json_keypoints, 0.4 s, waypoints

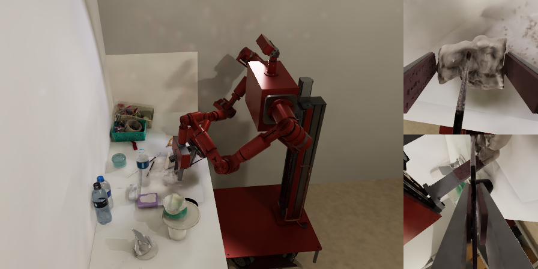R 412 161 128, 43 83 -35, -51 -10 -86, 4. L 468 172 83, 13 3 -99, 20 -98 0, 68. Camera 500 1558 1260, -9 -82 -56, -99 11 0
{"right": {"points": [360.5, 60.9, 170.3, 417.6, 162.1, 137.9, 405.5, 159.6, 117.5]}, "left": {"points": [451.9, 169.2, 201.5, 476.5, 129.4, 82.6, 458.6, 215.4, 82.5]}}

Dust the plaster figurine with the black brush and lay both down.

{"right": {"points": [351.5, 42.1, 173.8, 406.9, 142.9, 138.5, 396.7, 140.6, 121.5]}, "left": {"points": [451.8, 169.3, 201.4, 472.1, 149.7, 82.5, 462.6, 195.3, 82.5]}}
